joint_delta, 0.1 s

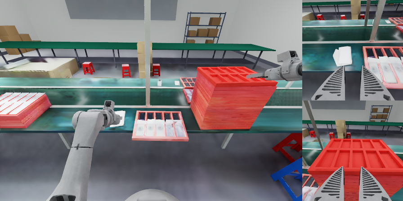R joints -28 -49 12 -67 1 -54 51, 590 -615 517, 87 5 -50, 6 -100 0, 47. L joints 65 1 0 -116 1 72 -1, 512 241 247, 76 1 -65, 0 -100 -2, 47. Base. Camera -109 25 806, 83 -2 -56, -1 -100 1

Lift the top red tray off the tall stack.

R500500500500500500500501 L500500500500500500500501 B508494500
